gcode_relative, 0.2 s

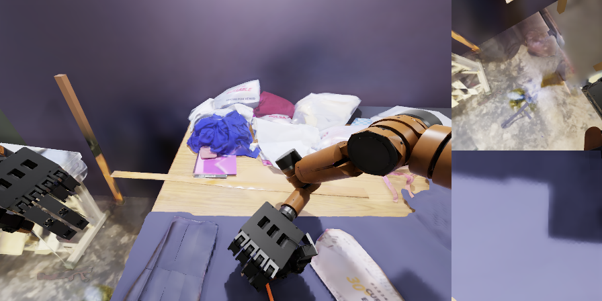R 309 -92 7, -9 9 -99, 19 -98 -11, 6, tips -95 -84 138, -84 -95 134, -52 -99 131, -37 -90 42, -19 -109 35. L 398 471 138, 2 11 -99, 22 -97 -11, 101, tips -97 62 158, -140 167 148, -116 190 146, -37 90 42, -18 109 35. Base. Camera 92 0 601, 80 -1 -60, -1 -100 0

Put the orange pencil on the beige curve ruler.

T1 G91 G1 X10.4 Y-2.8 Z0.3 A-0.1 B-0.1 C-1.6 S5.6
T2 G91 G1 X0.0 Y0.0 Z0.0 A0.0 B0.0 C0.0 S100.4
